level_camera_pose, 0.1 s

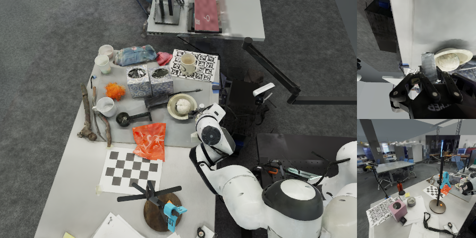R 119 982 549, 0 72 70, -100 3 -2, 38. Camera 1085, 1 89 46, 100 -1 0
R530746387500572570400503498038

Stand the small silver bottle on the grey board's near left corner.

R526744370500571571400500499000
